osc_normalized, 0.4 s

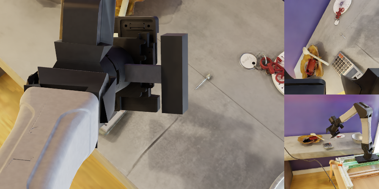R 386 252 144, 66 12 -74, -59 -53 -61, 72. Camera 157 -3 763, 31 26 -91, 64 -77 0

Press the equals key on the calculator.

[-0.003, 0.003, 0.006, 0.005, -0.001, 0.004, -1.00]
